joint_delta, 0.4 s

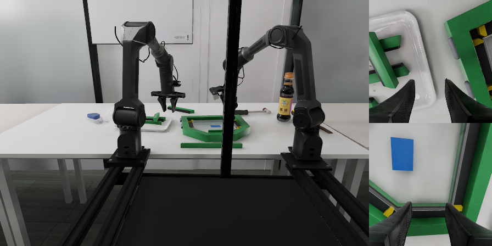R joints 39 107 -71 -4 53 -58, 303 -79 75, 14 1 -99, 98 13 14, 44. L joints -16 100 -65 -4 54 3, 321 193 88, 7 -5 -100, -35 -94 2, 38. Camera -757 90 386, 95 3 -32, 3 -100 -1

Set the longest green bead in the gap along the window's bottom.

R715490522501563756501 L614549436517495415501
